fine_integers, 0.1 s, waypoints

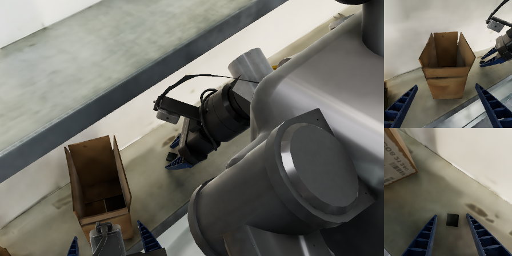R 325 62 11, 46 38 -80, 64 -77 0, 51. L 221 287 101, 87 -42 -27, -44 -90 0, 100. Camera -123 416 788, 47 -43 -77, -67 -74 0
32511,6195,1133,-26315,-9463,-8690,5066,22099,28748,10060,22486,-5201,17041,10031

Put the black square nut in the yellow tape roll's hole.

32518,6197,1139,-26331,-9633,-8525,4590,22023,28816,10064,22657,-5178,16909,10060
